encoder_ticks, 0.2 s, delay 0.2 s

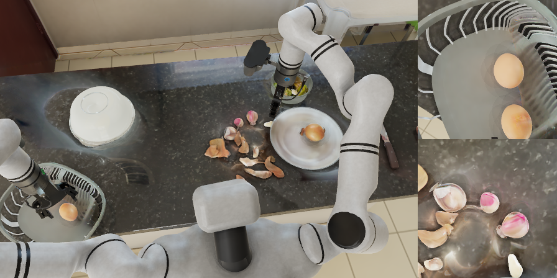R joints 92 65 -134 -39 -80 -106 147, 419 -204 87, 1 0 -100, 86 -51 0, 31. L joints 44 -4 46 100 48 85 -219, 197 396 91, 0 0 -100, 57 -82 0, 62. Camera -137 69 883, 52 -7 -85, -13 -99 0
3100,2787,519,1601,1139,845,3722,31,2544,2005,2572,3188,2590,3010,-449,62

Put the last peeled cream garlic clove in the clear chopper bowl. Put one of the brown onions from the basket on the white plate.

3039,2845,506,1552,1121,932,3755,31,2630,2084,2663,3242,2554,2809,-405,62
